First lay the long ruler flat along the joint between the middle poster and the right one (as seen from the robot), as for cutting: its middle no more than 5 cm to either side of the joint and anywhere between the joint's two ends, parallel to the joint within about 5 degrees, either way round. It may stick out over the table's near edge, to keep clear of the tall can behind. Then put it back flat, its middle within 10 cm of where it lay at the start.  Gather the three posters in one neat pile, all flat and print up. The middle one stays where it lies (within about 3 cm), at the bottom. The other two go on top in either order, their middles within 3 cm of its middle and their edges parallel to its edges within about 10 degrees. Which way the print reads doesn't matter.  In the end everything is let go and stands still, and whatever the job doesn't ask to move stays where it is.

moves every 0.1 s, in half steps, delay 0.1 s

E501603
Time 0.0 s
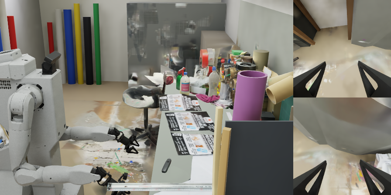C520 R474790636578561487495484401089e323760654 L487791777579561502491516402089e334761782 E500534

L496508504 E500603
R500500504 L494510504 E500559
L496508504 E500509
L496506502
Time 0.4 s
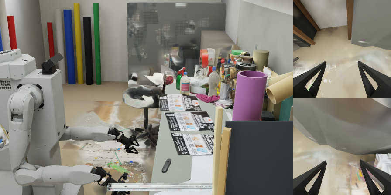C520 R474790636578561486495484401089e323760654 L487791777579561502491516402089e334760782 E500552

L498504502
R500486502e498486500 L498490502e500486500
R500474502e498472500 L498474502e500472500
R500462500e500460500 L500462500e500460500
R500456498e500456500 L500456500e500456500
R500454500e500456500 L500454500e500456500
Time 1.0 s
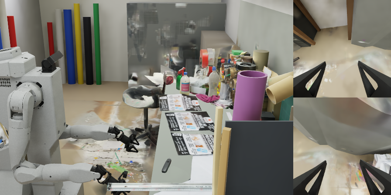C520 R474786636578561486495484401089e323756654 L486788777579561502491516402089e334757782 E500552

R500456500e500456500 L500456500e500456500
R498456500e498456500 L500456500e500456500
R498456502e498456500 L500456500e500456500
R500456502e500456500 L500456500e500456500
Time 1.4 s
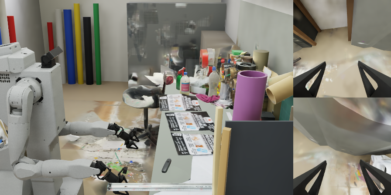C520 R474779636578561486495484401089e323749654 L486781777579561502491516402089e334750782 E500552

R500454500e500456500 L500456500e500456500
R500454500e500454500 L500454500e500454500
R500454500e500454500 L500454500e500454500
R500454500e500456500 L500454500e500454500
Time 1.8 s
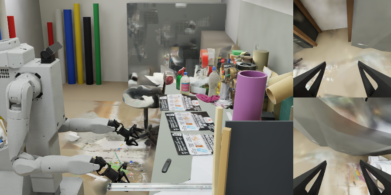C520 R474772636578561486495484401089e323742654 L486774777579561502491516402089e334743782 E500552

R500456500e500456500 L500456500e500456500
R500456500e500456500 L500456500e500456500
R500456500e500456500 L498456500e500456500
R500456500e500456500 L498456500e500456500
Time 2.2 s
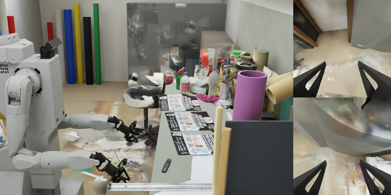C520 R474765636578561486495484401089e323735654 L486767777579561502491516402089e334736782 E500552

R500456500e500456500 L500454500e500454500
R500456500e500454500 L500454500e500454500
R500456500e500454500 L500456500e500454500
R500454500e500456500 L500456500e500456500
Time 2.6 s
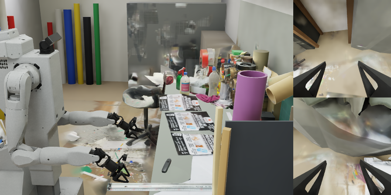C520 R474758636578561487495484401089e323728654 L487760777579561502491516402089e334729782 E500552

R500454500e500456500 L500456500e500456500
R500456502e500456500 L500456500e500456500
R500456500e500456500 L500456500e500456500
R500456498e500456500 L500456500e500456500
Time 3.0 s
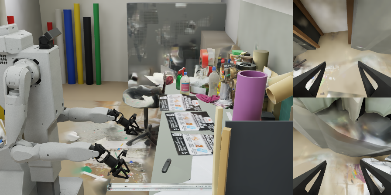C520 R474751636578561487495484401089e323721654 L487753777579561502491516402089e334722782 E500552

R500454500e500454500 L500456500e500454500
R500454500e500454500 L498456500e500454500
R500454500e500454500 L500456500e500454500
R500456500e500456500 L500456500e500456500
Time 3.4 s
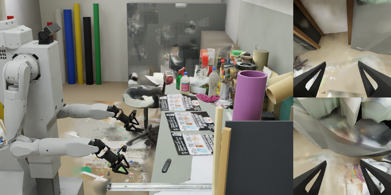C520 R474744636578561487495484401089e323714654 L486745777579561502491516402089e334715782 E500552

R500456500e500456500 L500456500e500456500
R500456500e500456500 L500456500e500456500
R500454500e500456500 L500456500e500456500
R500454500e500456500 L500454500e500456500
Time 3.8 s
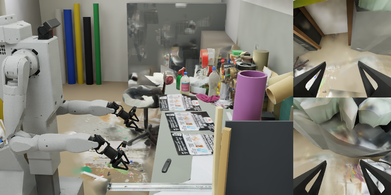C520 R474737636578561487495484401089e323707654 L486739777579561502491516402089e334708782 E500552

R500456500e500456500 L500456500e500456500
R500454500e500454500 L500456500e500454500
R500454500e500454500 L500454500e500454500
R500456500e500454500 L500454500e500454500
